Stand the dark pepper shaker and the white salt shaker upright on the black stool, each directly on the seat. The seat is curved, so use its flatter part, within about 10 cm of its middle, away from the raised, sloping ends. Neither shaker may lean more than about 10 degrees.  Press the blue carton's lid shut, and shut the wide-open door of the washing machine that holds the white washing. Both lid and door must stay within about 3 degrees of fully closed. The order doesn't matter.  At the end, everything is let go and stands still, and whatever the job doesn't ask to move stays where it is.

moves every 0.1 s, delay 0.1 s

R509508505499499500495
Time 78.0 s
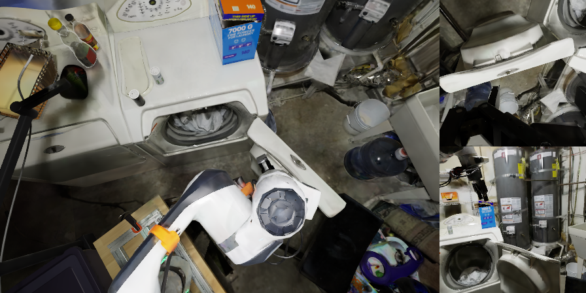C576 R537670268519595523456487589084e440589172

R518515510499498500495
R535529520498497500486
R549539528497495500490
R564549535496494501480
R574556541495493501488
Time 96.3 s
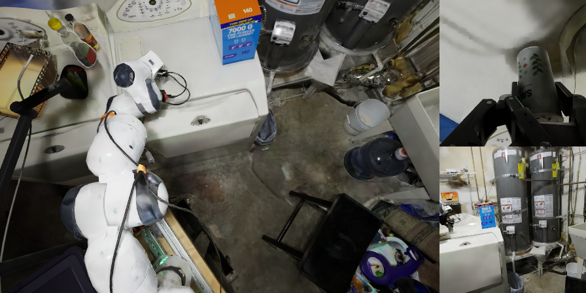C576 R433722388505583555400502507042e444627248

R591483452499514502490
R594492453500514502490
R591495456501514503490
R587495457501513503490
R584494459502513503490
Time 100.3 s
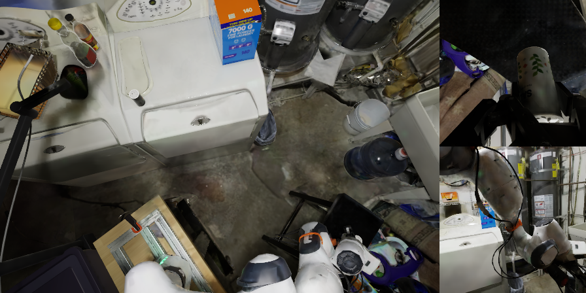C576 R645768206552585505487502599042e529645192

R538540451503507497490
R532548467503505497490
R523552487503502497490
R518552499503501497490
R515541503503500497490
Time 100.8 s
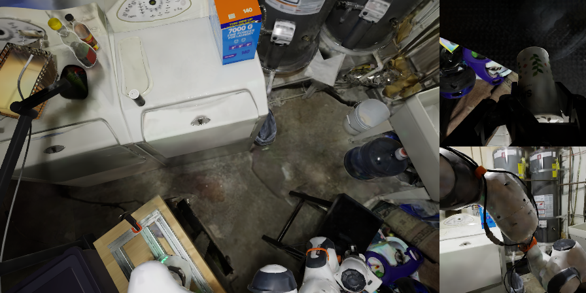C576 R652786191552586501494502600042e533661184

R515529503503500497490
R514518501502500497490
R514512499502501497490
R510509498502501498490
R506509498
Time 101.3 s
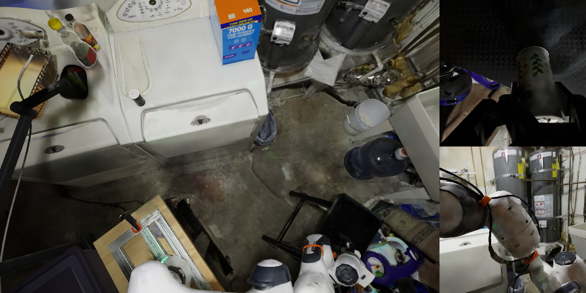C576 R654793192553585502493502600042e534672184

R503509498
R502510498
R501509498
R501509498
R501510498
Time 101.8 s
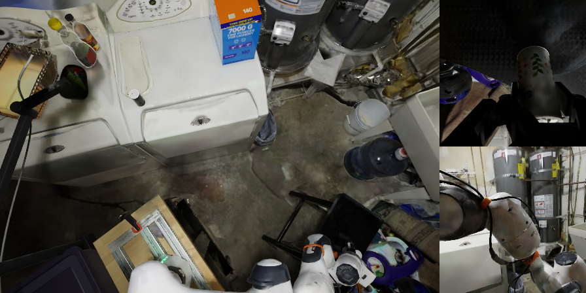C576 R655793192554584502493502600042e534674184

R501509498
R501509498502501499530
R500510498502501499530
R500509498502501499529
R502506498502501499519
R505500498502501498511
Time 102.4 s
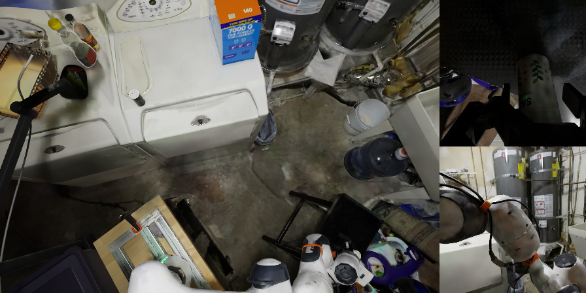C576 R654796192553585502493502600065e534675184

R505497498
R504496499
R502497500
hold
hold
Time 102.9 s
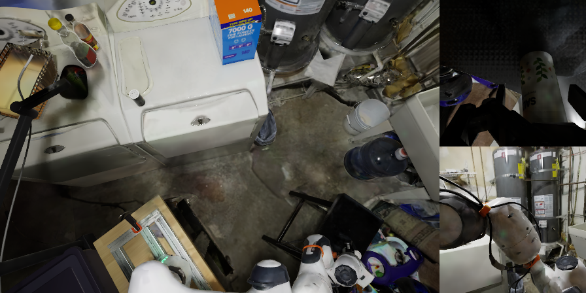C576 R656796192554584503494500600071e534677183

R498500501
hold
hold
R489491499
R481481499
R467467499
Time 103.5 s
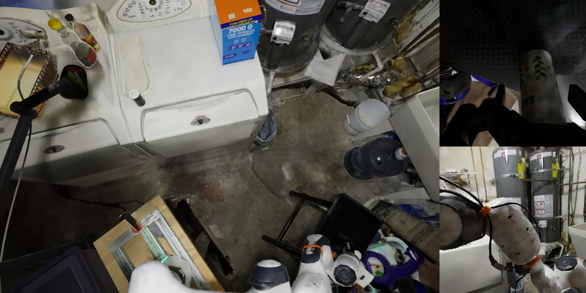C576 R655795192556583504494500600071e534673183

R455455498500500503500
R443446510499497505500
R433442522499495506500
R425444543498491507500
R420448559498488507500
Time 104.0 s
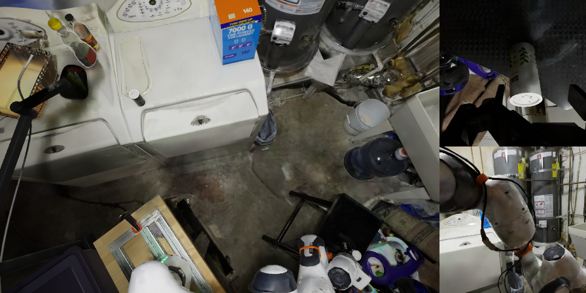C576 R646782196557582506491499600071e532658184

R419452568498486507500
R420454569498485507500
R422455566498485507500
R424455563497485506500
R426455561497485505500
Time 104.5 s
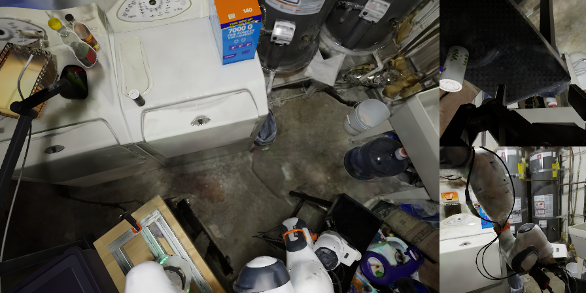C576 R622766226551585516472499596071e523634196

R427455561497485505500
R427456560497485505500
R426457559496485505500
R425459556496485505500
R424459555496485505500
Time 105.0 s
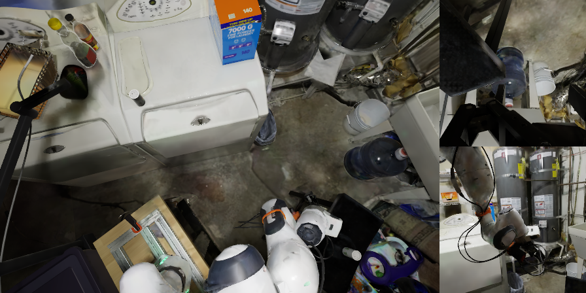C576 R602754251545586524455499589071e512619204

R423460552496485505500
R423461550496485504500
R422462547496485503500
R420463546496484503500
R418465544496484503500
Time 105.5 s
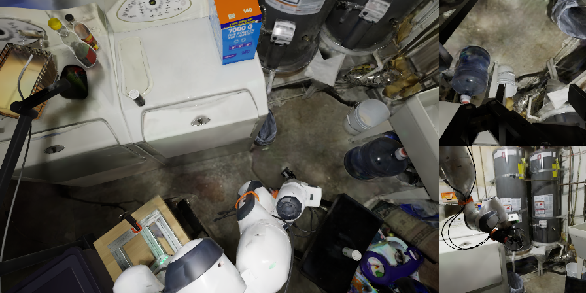C576 R574740279537587533435499576071e495607209

R418465542496484503500
R418466538496484502500
R417467536496484501500
R416469533496484501500
R414471532497484501500
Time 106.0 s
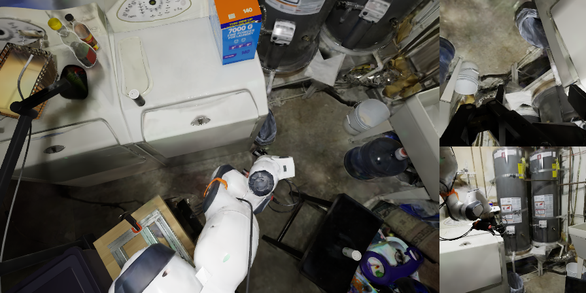C576 R544729300528588539419499559071e481600209

R413473529497484501500
R414474527497484500500
R414476524498484500500
R413477523498484500500
R412479520498484500500
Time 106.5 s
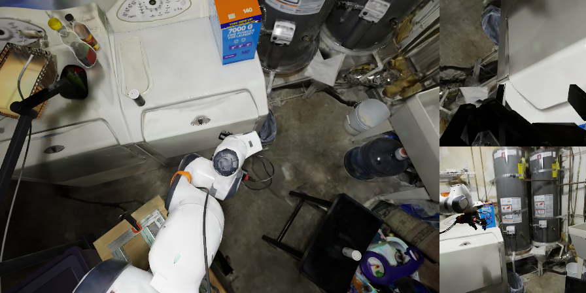C576 R511720317517588545407499538071e469595208

R413481519498485499500
R412483517499485499500
R412484515499485499500
R412486513499485499500
R413487512500485499500
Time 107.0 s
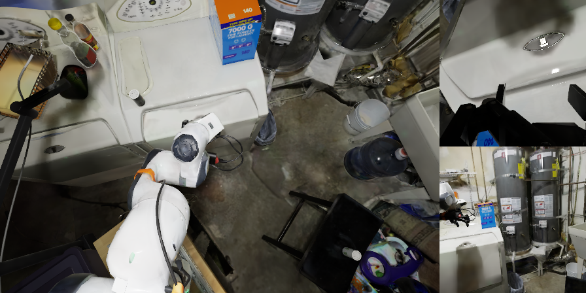C576 R476714328506586550401499515071e461594207

R413488512500485498500
R413489513500485498500
R413489515501485499500
R413491517501485499500
R414494522501485500500
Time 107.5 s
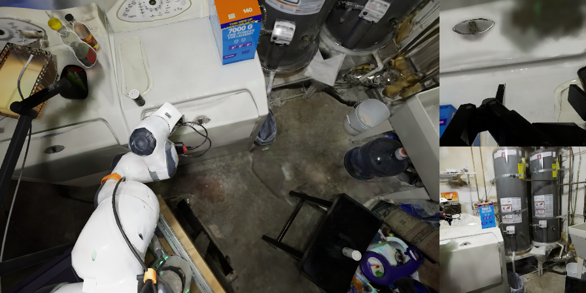C576 R440709333495584553400500491071e455594209

R416498528500486500500
R429503535499489500500
R441506541499491500500
R464510541499496499500
R481512539
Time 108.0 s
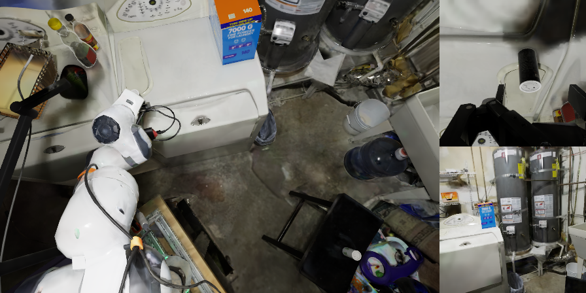C576 R411707343484583554404499474071e452598217

R495511527
R501508517
R503505509498502498500
R504502504498502498500
R504501501498502498500
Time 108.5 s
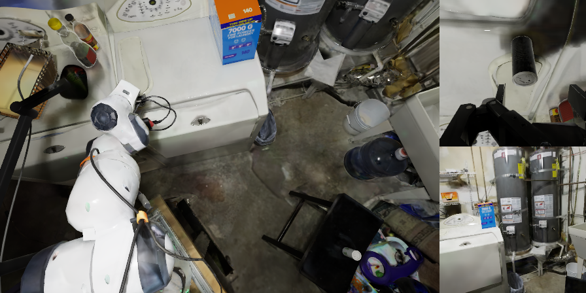C576 R409710350483583554404498473071e452602224

R504501500498502498500
R503501500
R503500500
hold
hold
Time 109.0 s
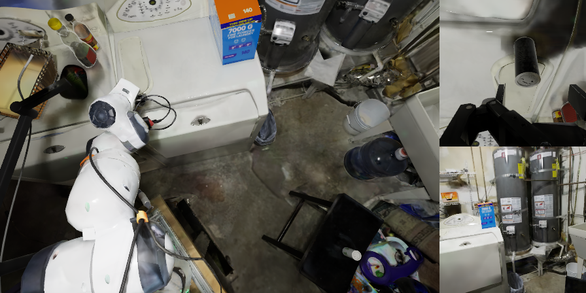C576 R410710350486584552403499475071e452602225

hold
hold
hold
R498510506
R497521512
R494535521
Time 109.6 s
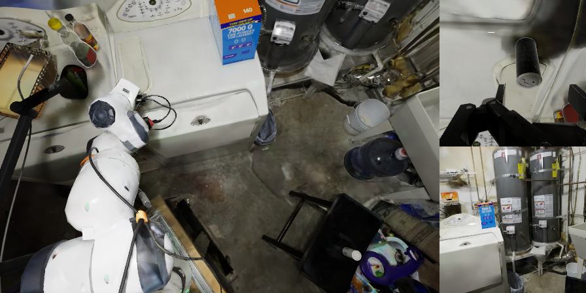C576 R410711350487584552403500475071e451603227

R491547529
R489549533
R488547534502499502500
R489538531503499502500
R491529527503499502500
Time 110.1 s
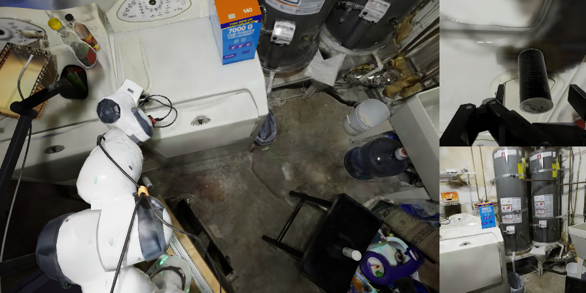C576 R408727358488585551403501475071e448611236

R493517520503499502500
R495508514502499502500
R497502509502500502500
R498499506
R498499504
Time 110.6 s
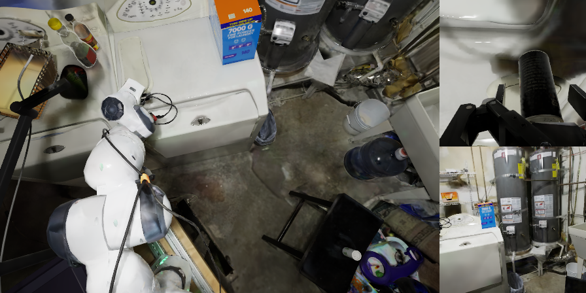C576 R407731362488585551403501475071e447617241

R498500503
R498501502
R498502502
R499502501
hold
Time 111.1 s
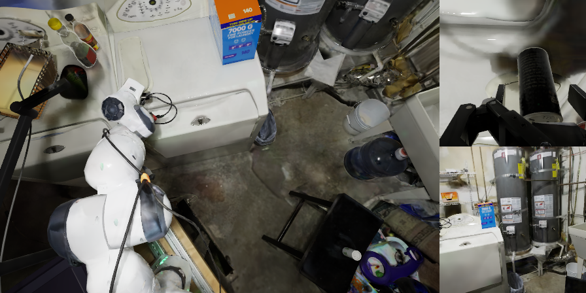C576 R407731363487584552403500475071e447617242

hold
hold
hold
hold
R501499500500500500462
R501499499500500500462
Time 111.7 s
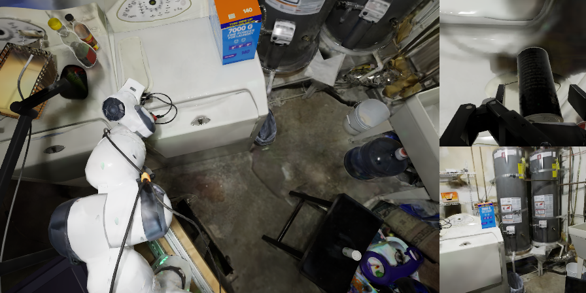C576 R406732363486584552403500475069e447618242

R501499499500500500465
R501500499500500500475
R500500499500500500484
R500500499500500500492
R500500499500500500493
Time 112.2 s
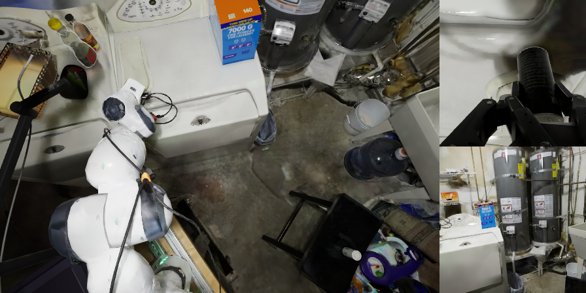C576 R407732363486584553403500475041e447618242

R500500499500500500493
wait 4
R501488495500500500460
R502475490
R512469470
R522466448499501500490
R549473442499506499490
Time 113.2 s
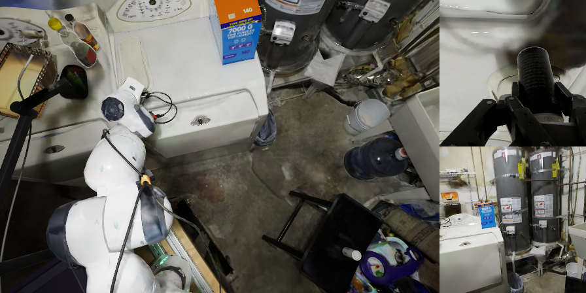C576 R408726361486583554403499475041e449614238

R572481442498511499490
R590488453498515499490
R598492462499517500490
R598494470499517500490
R595495474499518500490
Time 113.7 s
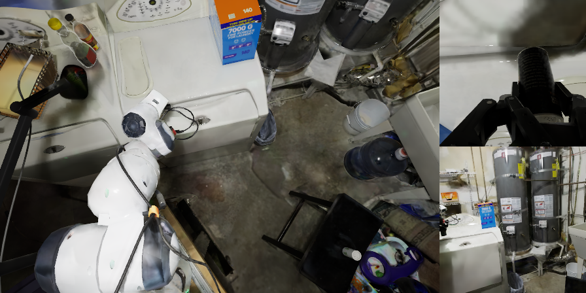C576 R441723348496584555400500492041e455604227

R592496476499518500490
R590496477500518501490
R588498475500518501490
R588500473500518501490
R587502469500518501490
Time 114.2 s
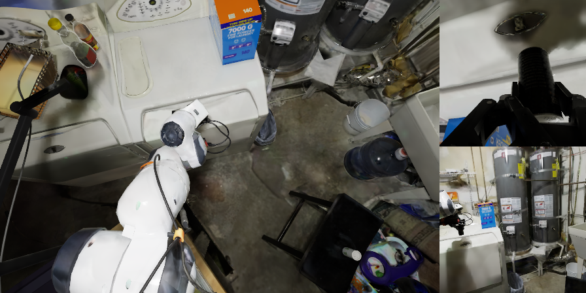C576 R478723341509584554401501516041e463602223

R586504468500518501490
R585506465500518501490
R584508463500518501490
R582512461500518501490
R581515460500517501490
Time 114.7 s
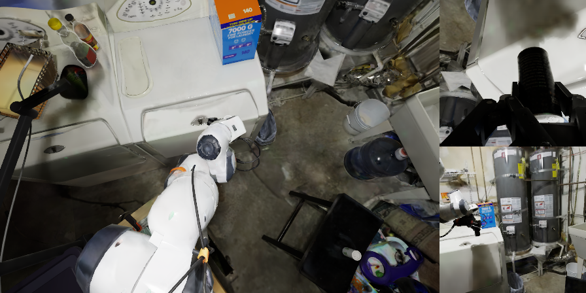C576 R514725328522584550408500540041e471602221

R579519458500517501490
R578522457500517501490
R577524454500517501490
R576525454500517500490
R575526453500516500490
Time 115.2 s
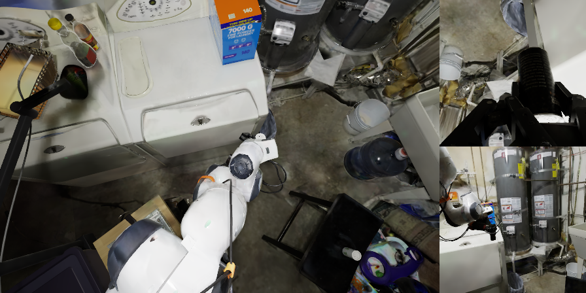C576 R545732310533584543420500560041e480605220

R575526453500516500490
R575527451500516500490
R575527449500516500490
R574528447500516500490
R572529445501516499490
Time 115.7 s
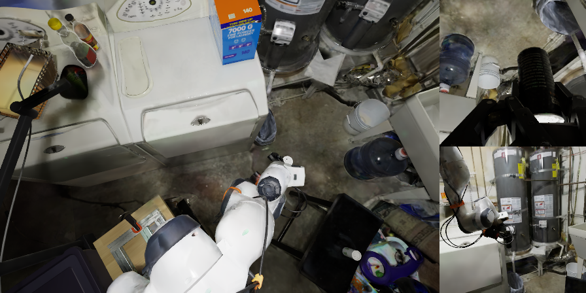C576 R573741287541584534436500576041e492610218

R569529443501515499490
R567530441501515500490
R565531439500515500490
R564530438501515500490
R560530437501514500490
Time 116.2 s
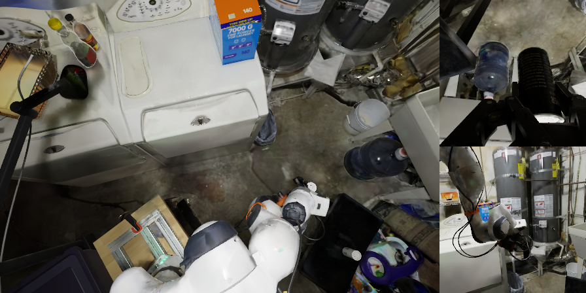C576 R597751260548584525453501588041e505619213

R558531436502514500490
R556532434502513500490
R555532433502513500490
R555532433502512500490
R555532433501512499490
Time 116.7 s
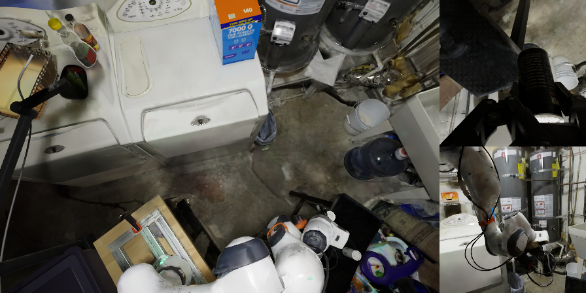C576 R617761231552584515471500596041e518629203

R554535435501511499490
R553537436500510500490
R544547451500508501490
R537555463500506501490
R525560483
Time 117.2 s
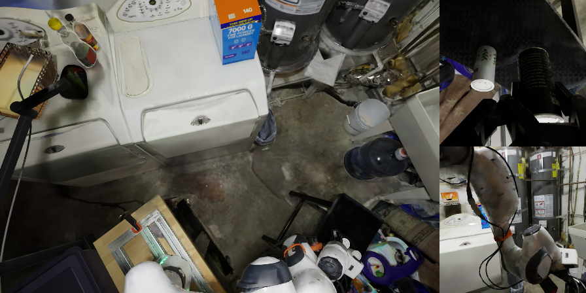C576 R633773205554584508486500599041e528642192

R517563497
R512553506
R511542508
R511530506
R511522504
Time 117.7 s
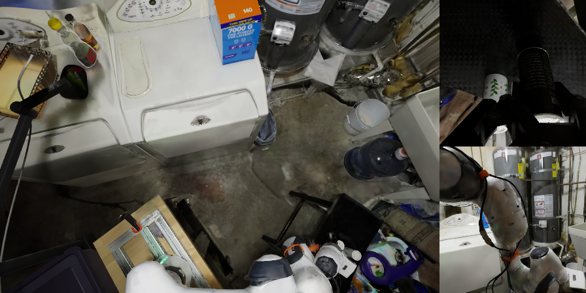C576 R635792204553585507487500599041e532658190

R510513504
R508508503
R506505502
R504505502
R504505502
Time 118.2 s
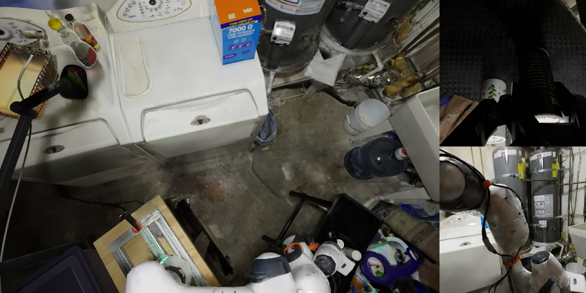C576 R636794204554584507487500599041e533662190

R503505502
R503505502
R501505501
R500505501
R499505500
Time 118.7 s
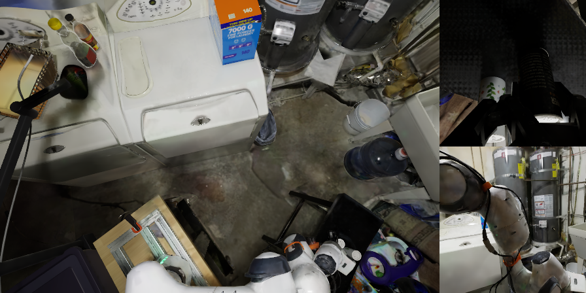C576 R638794205555584507487500599041e533663190

R498505499
R497505499
R497505499
R497505499499500501530
R497505499499500501530
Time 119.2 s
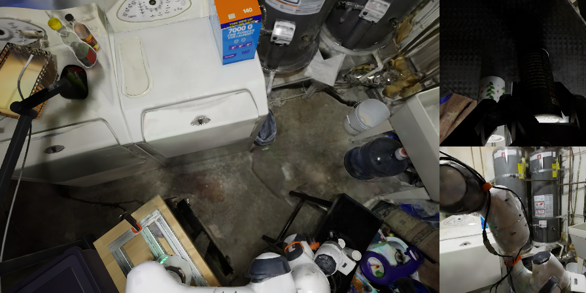C576 R638794205555583508487500599041e533663190

R497505499500500501530
R498502499500500501523
R501497500500500500514
R503494499500500500505
R502494499
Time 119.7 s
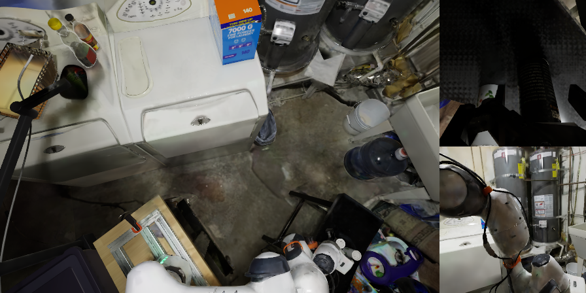C576 R637796205554584508486500599072e533665190

R500495499
R498497499
R498497500
R498497500
R497497500
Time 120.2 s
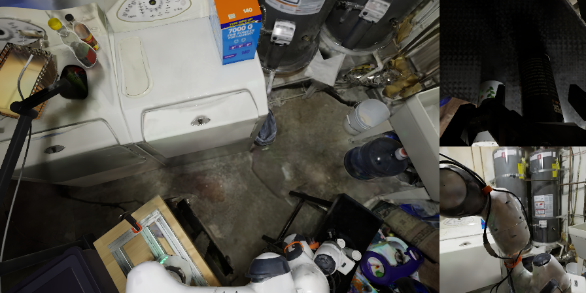C576 R638795205554584508487500599072e533664190

R497498500
R489490499
R480481498499500502500
R469465496499500504506
R460451496499500505506
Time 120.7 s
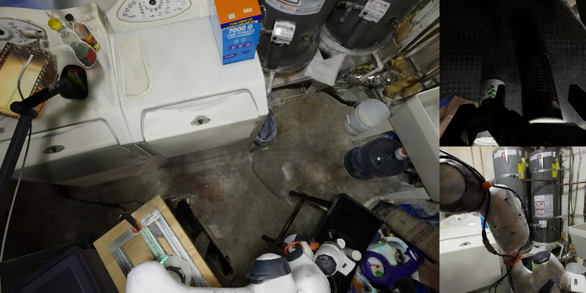C576 R636792204553585507487500599073e532658190

R454444496499499505510
R449441495499499506500
R453451496499500506505
R459461496499500505500
R471476497499500504500
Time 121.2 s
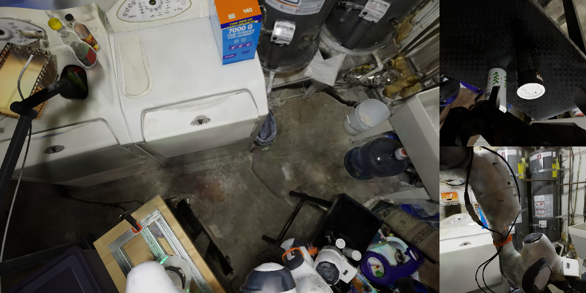C576 R623774203548587507487499599083e527639189

R481488498
R490496499
R495500499
R498501499
hold
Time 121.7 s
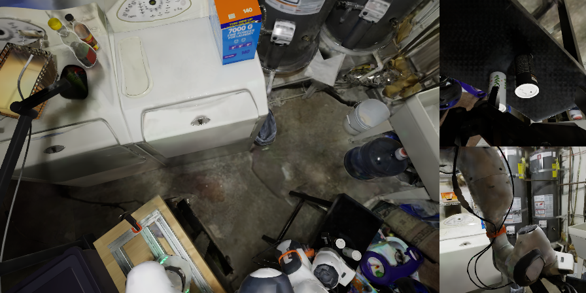C576 R619772202546589507486500599084e524632188

R502499499
R502498499
R502498499
R502498499
R502499499
hold
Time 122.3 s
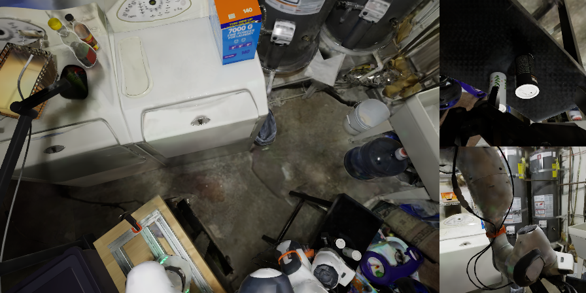C576 R619771202546589506486500599084e524632188

hold
hold
R501500502
hold
hold
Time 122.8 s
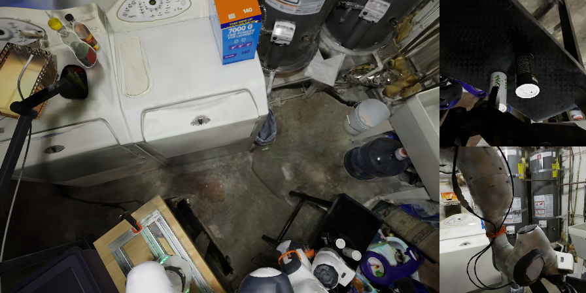C576 R619771202546589506487500599084e524632189

hold
hold
hold
hold
hold
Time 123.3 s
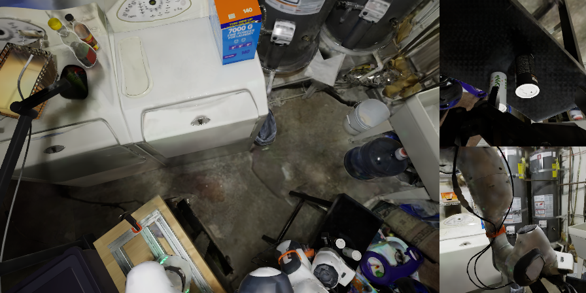C576 R619771202546589506487500599084e524632189

hold
hold
hold
hold
hold
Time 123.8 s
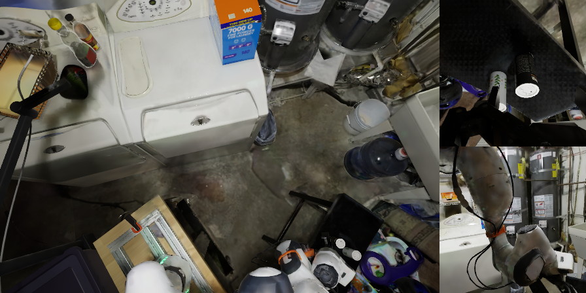C576 R619771202546589506487500599084e524632189

hold
hold
hold
hold
hold
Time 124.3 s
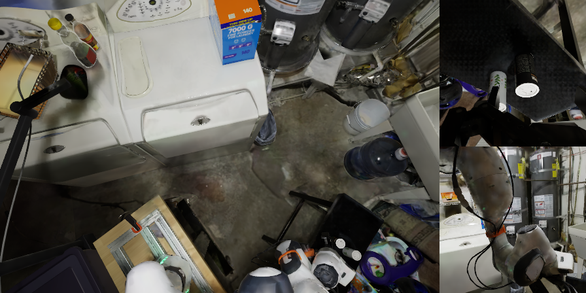C576 R619771202546589506487500599084e524632189

done
